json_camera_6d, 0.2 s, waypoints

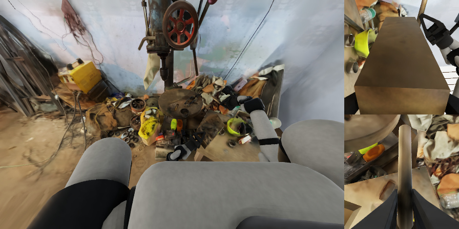R 359 -79 687, -28 0 96, 75 -63 22, 18. L 194 134 610, 79 -47 38, -4 -66 -75, 60. Base. Camera 756, 0 -69 -72
{"right": {"position": [0.359, -0.079, 0.687], "rotation": [-0.602, -0.779, -0.177, 0.748, -0.627, 0.217], "gripper": 0.018}, "left": {"position": [0.194, 0.134, 0.610], "rotation": [-0.606, -0.582, 0.542, -0.037, -0.660, -0.750], "gripper": 0.060}, "base": [0.000, 0.000, 0.000]}

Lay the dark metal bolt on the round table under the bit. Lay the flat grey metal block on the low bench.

{"right": {"position": [0.353, -0.086, 0.684], "rotation": [-0.623, -0.763, -0.171, 0.736, -0.646, 0.203], "gripper": 0.000}, "left": {"position": [0.194, 0.151, 0.623], "rotation": [-0.614, -0.574, 0.542, -0.025, -0.673, -0.740], "gripper": 0.019}, "base": [0.000, 0.000, 0.003]}
